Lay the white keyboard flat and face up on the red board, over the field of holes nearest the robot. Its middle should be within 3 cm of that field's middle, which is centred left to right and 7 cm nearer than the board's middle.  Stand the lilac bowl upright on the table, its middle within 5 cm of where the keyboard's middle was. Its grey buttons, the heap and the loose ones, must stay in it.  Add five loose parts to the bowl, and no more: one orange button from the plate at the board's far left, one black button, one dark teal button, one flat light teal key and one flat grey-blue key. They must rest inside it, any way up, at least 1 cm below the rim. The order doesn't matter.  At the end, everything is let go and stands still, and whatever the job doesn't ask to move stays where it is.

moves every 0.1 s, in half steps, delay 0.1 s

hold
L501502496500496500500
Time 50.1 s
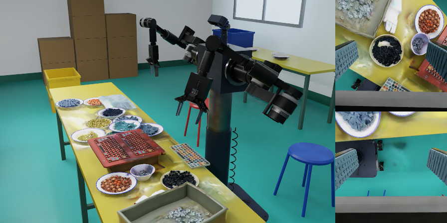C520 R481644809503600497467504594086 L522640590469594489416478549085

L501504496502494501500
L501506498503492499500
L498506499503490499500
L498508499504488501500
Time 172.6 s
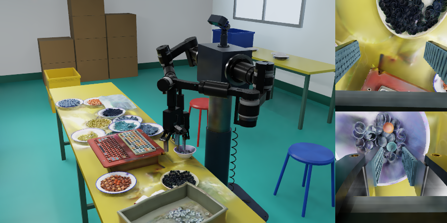C520 R522717678504600492408500460026 L507692628500600500441500419083

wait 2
R500488500
R500476500
R500472500
R500472500500500500540
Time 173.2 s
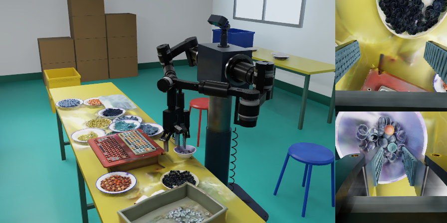C520 R522713677504600492408500460026 L507692628500600500441500419083

R498472499500500500540
R498480499500500500540
R500480500500500500528
R500476500500502500516
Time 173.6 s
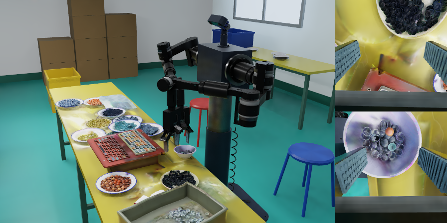C520 R522707677504600492408500460079 L507692628500600500441500419083

R498472499500502500508
R498472499
R500480500
R499480502
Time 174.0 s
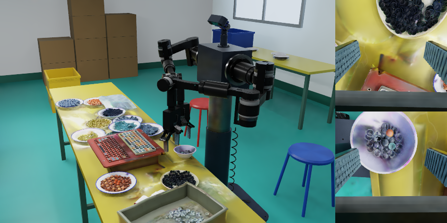C520 R522703677504600492408500461082 L507692628500600500441500419083

R500474500
R498472499
R498472499
R498478499
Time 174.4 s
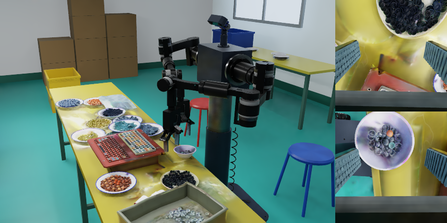C520 R522697677504600492408501461082 L507692628500600500441500419083

R500490500
hold
hold
hold
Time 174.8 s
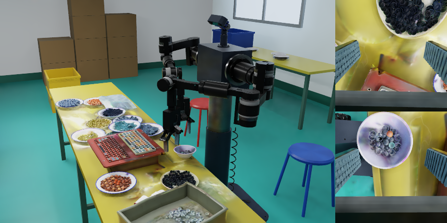C520 R522696677504600492408500461082 L507692628500600500441500419083

R490502503
R469504510
R439506521501504498500
R411508534499506497500
R389510550499508497500
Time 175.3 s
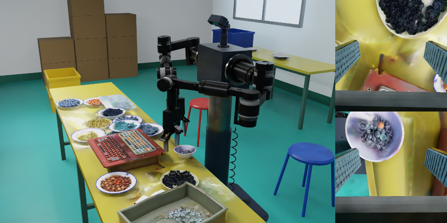C520 R510697682505600492407501462082 L507692628500600500441500419083

R370512566499510497500
R360512582497510497500
R354514599497512497500
R357514615497512497500
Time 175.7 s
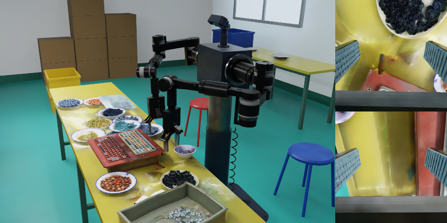C520 R477700702506599489405503469082 L507692628500600500441500419083

R363514627496512499500
R372512637496514499500
R386510642496514499500
R402510643497514501500
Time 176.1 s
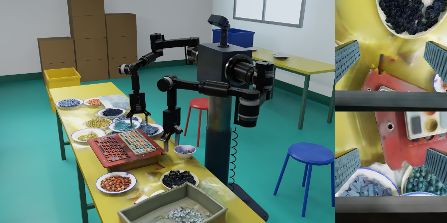C520 R454702728506599486403503476082 L507692628500600500441500419083

R418508641497512501500
R435506630497510501500
R449504613497510501500
R462502595497508501500
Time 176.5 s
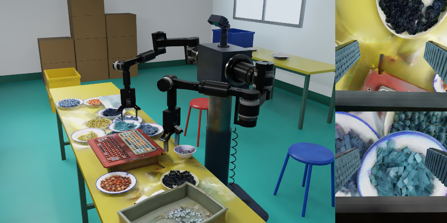C520 R440703755504599484402501483082 L507692628500600500441500419083

R475502570499506502500
R488502540
R495500515
hold
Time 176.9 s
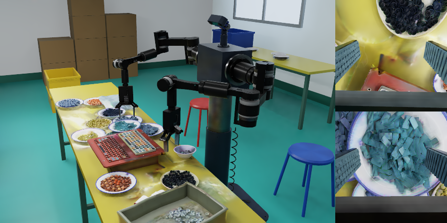C520 R436703765503599483401501485082 L507692628500600500441500419083

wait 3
R498504499
R492510497506502500500
R484518490515506501500
R481524483519508500500
R481526476523508500500
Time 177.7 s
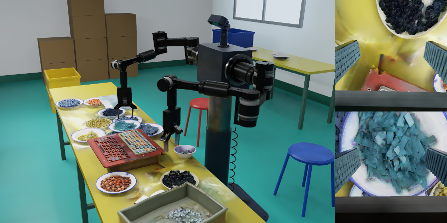C520 R432708763502600494400501491082 L507692628500600500441500419083

R483524471527508503500
R489520466528510506500
R496516464528510506500
R503510463525510507500
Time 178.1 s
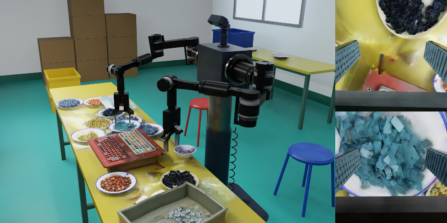C520 R429711758499599513400499499082 L507692628500600500441500419083

R508504465523510508500
R511500470519508507500
R510498478515506505500
R507498486509504503500
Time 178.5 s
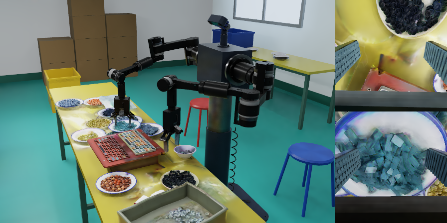C520 R431712752496596527400494505082 L507692628500600500441500419083

R505500493
hold
hold
hold
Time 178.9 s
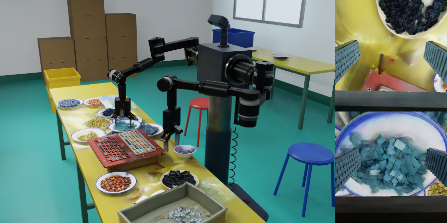C520 R432712751495596529400493506082 L507692628500600500441500419083

hold
R500502500500500500460
R502502501500500500460
R502502501500500500460
R502504501500500500466
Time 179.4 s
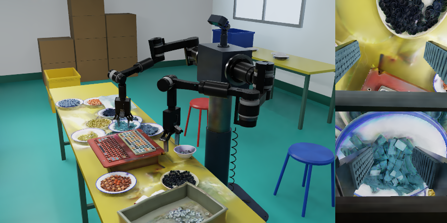C520 R432712751495596529400493506028 L507692628500600500441500419083

R501506503500500500486
R500506500
R500504500
R500504500
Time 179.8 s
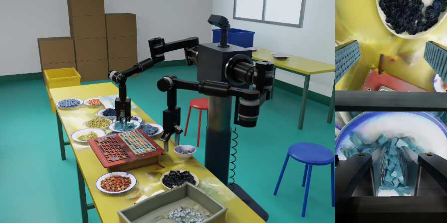C520 R432713752496596529400494506018 L507692628500600500441500419083

R500504500
R500504500
R500506500
R500506500
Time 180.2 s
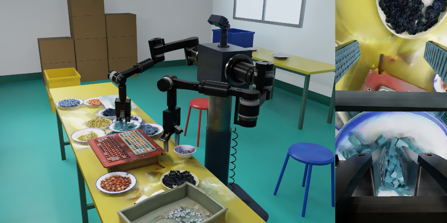C520 R432714752496596529400493506018 L507692628500600500441500419083

R502506501
R502504501
hold
hold
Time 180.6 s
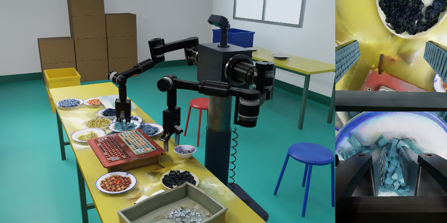C520 R432715751496596529400494506018 L507692628500600500441500419083

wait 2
R498504499
R497506497
R499504497
R500502500
R500502500500500500495
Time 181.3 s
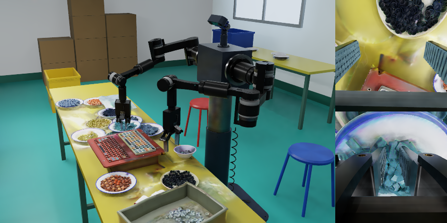C520 R432715751496596529400493506018 L507692628500600500441500419083

R500502500500500500495
R500500500500500500495
R500500500500500500495
R500500500500500500495
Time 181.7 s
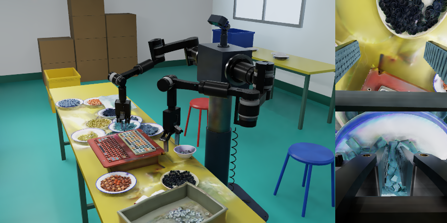C520 R432716751496596529400493506011 L507692628500600500441500419083

R500500500500500500495
R500500500500500500495
R500500500500500500495
R500500500500500500495
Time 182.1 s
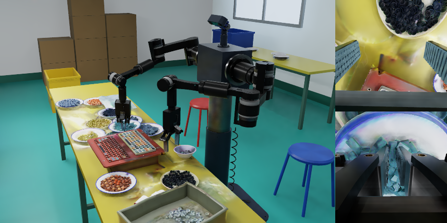C520 R432716751496596529400493506010 L507692628500600500441500419083

R500496500500500500508
R500492500
R500482500
R500474500
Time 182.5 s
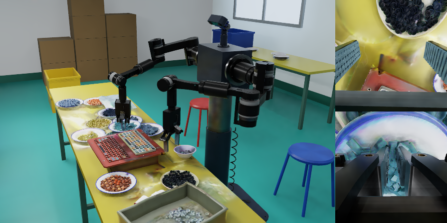C520 R432713751495596529400493506010 L507692628500600500441500419083

R500472500
R500472500
R497476501
R498488499
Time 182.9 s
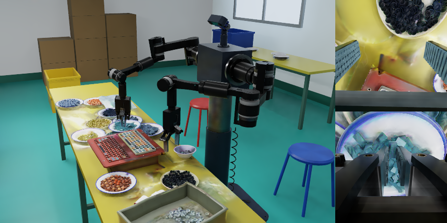C520 R432708751495596529400493506010 L507692628500600500441500419083

hold
hold
hold
R536458434492488497500
R618382330483462494500
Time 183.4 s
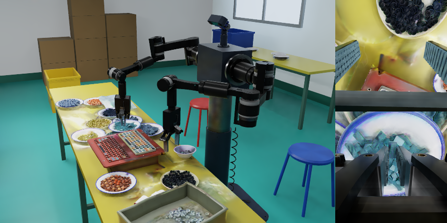C520 R435705746496596527400495503010 L507692628500600500441500419083

R642372328485456495500
R574436423492476499500
R513486488
hold
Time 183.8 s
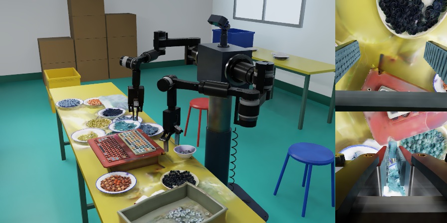C520 R453688724493598518401496483010 L507692628500600500441500419083

hold
hold
R530520468499492497500
R617570397491470495500
R733608330481446489500
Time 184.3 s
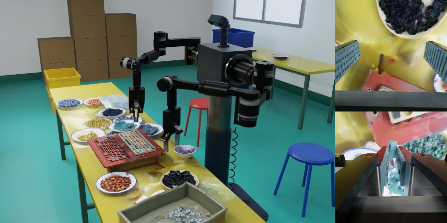C520 R463695714493599515403497474010 L507692628500600500441500419083

R664566391486462491500
R698550397482462485500
R775550371473452480500
R688524425484470486500
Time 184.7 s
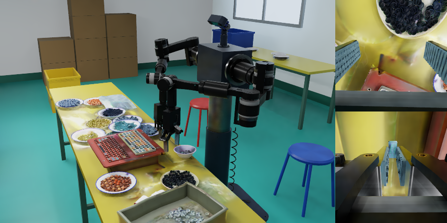C520 R514709685503600497418500443010 L507692628500600500441500419083

R597506467490486492500
R550502480495492496500
R519500494
hold
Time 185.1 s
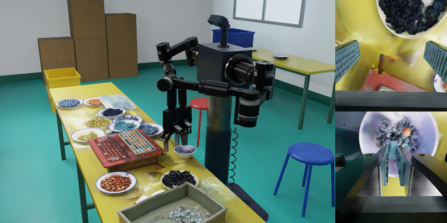C520 R526710681506600494422501438010 L507692628500600500441500419083

hold
hold
R501512503
R503524503
R503528503
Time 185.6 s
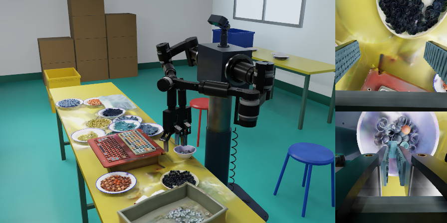C520 R526712681505600494422500438010 L507692628500600500441500419083

R503524503
R502520501
R502518501
R500510500500500500514
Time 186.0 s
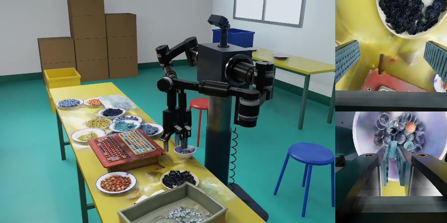C520 R526717682505600494422501438010 L507692628500600500441500419083

R500502500498500499514
R500500500498500499511
hold
hold
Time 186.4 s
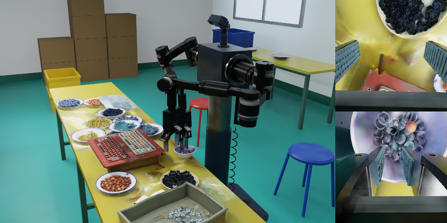C520 R526717682506600493422500438022 L507692628500600500441500419083

hold
hold
R500488500
R500476500
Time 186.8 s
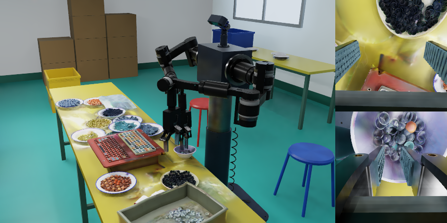C520 R527716682506600493422500438022 L507692628500600500441500419083

R500472500
R500472500500500500540
R498472499500500500540
R498480499500500500540
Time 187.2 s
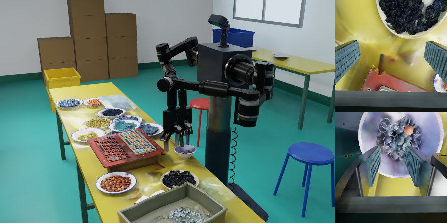C520 R527710681506600493422500438052 L507692628500600500441500419083

R500480500500500500532
R500474500500500500520
R500484500500500500511
hold
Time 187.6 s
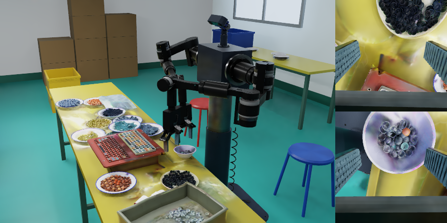C520 R526706681506600493422500438082 L507692628500600500441500419083

hold
hold
R489502507502504501500
R463506527504512501500
R429510555508522503500
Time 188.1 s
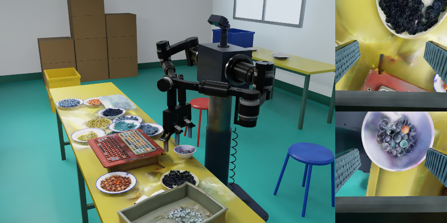C520 R523706684506600494419501441082 L507692628500600500441500419083

R400514583511530504500
R384514605514538503500
R378514626516544503500
R382510640515546505500
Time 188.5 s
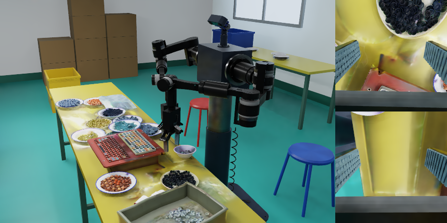C520 R498710710502600504405504470082 L507692628500600500441500419083

R394506647515546505500
R410502646515544505500
R428500636513540505500
R446498617511534504500
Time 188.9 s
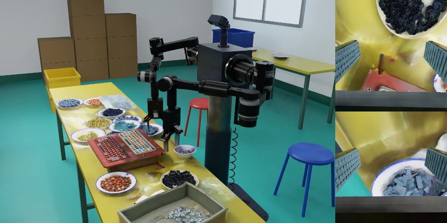C520 R481710736502599513400502499082 L507692628500600500441500419083

R464498589508526503500
R481498553504514501500
R493498521
R499500504
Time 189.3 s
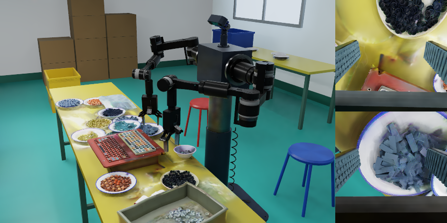C520 R476710749502599517401500511082 L507692628500600500441500419083

hold
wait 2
R496504501502494501500
R484514503507478505500
R473522503514460507500
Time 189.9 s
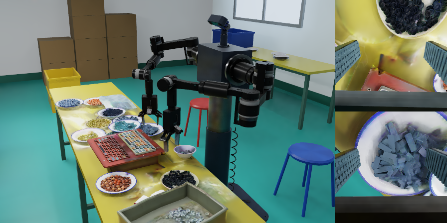C520 R473711750497598521400498499082 L507692628500600500441500419083

R470526500518450509500
R472524496518448509500
R476518496515456505500
R487510495509474503500
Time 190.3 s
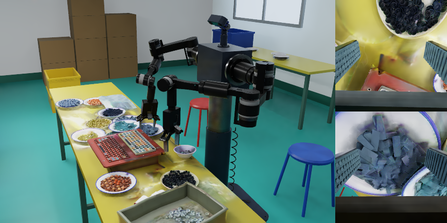C520 R468716749484594529407495465082 L507692628500600500441500419083

R495504496504490501500
hold
hold
hold
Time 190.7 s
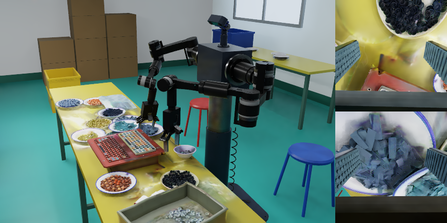C520 R467716749483594530408495462082 L507692628500600500441500419083

hold
R500502500500500500460
R500504500501500498460
R500504500501500498460
R501504498501500498466
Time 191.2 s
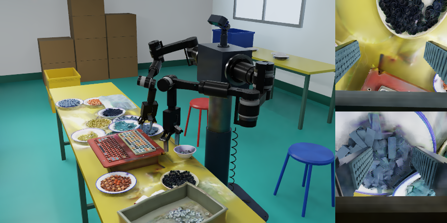C520 R467717749483594530408496462034 L507692628500600500441500419083

R501504498501500498485
R500504500
R500506500
R500504500
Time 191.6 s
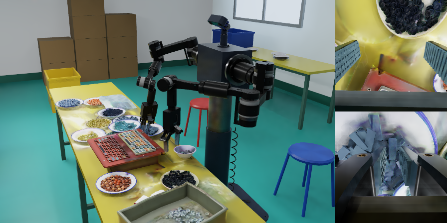C520 R467718749484594531407497462018 L507692628500600500441500419083

R502504501
R500504500
R500504500
R500506500
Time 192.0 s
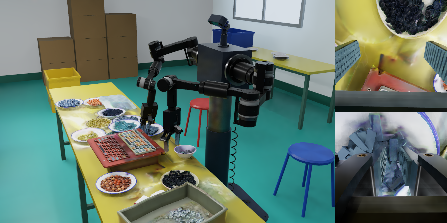C520 R467718749484594531407497462018 L507692628500600500441500419083

R500506500
R500504500
hold
hold
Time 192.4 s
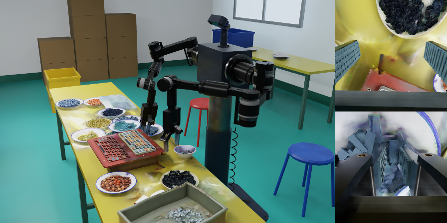C520 R467719749484594531407497462018 L507692628500600500441500419083

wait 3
R501504498
R499506496
R499504497
R500504500
R500502500500500500495
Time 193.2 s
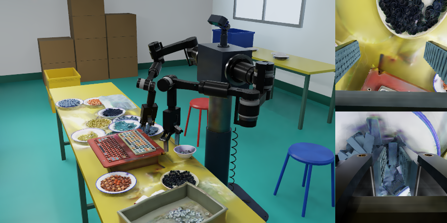C520 R467720749484594531407497462018 L507692628500600500441500419083

R500500500500500500495
R500500500500500500495
R500500500500500500495
R502500501500500500495
